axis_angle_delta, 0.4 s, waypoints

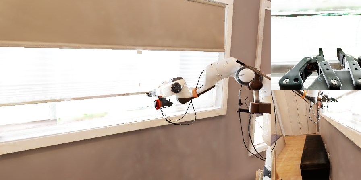R 813 -41 463, 86 -43 -28, 45 89 1, 35. Camera 72 1128 693, 59 -80 -13, -80 -60 -1

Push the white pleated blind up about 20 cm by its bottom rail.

position: 0.8 -0.2 7.3; rotation: -0.57 -0.82 -0.07 1.1; gripper: 3.6
